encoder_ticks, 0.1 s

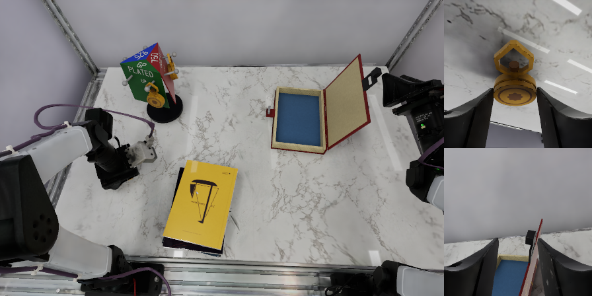R joints -14 80 33 63 -20 24, 419 -327 281, 96 13 26, 21 -93 -30, 47. L joints 11 94 53 -45 -1 74, 260 391 28, 6 1 -100, -89 -46 -5, 52. Camera -3 24 704, 48 7 -87, 5 -100 -5
1892,2954,2421,2761,1819,2317,47,2170,3121,2653,1534,2042,2888,52

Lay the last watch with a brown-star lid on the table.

1891,2950,2415,2768,1823,2312,46,2174,3140,2642,1524,2040,2903,38
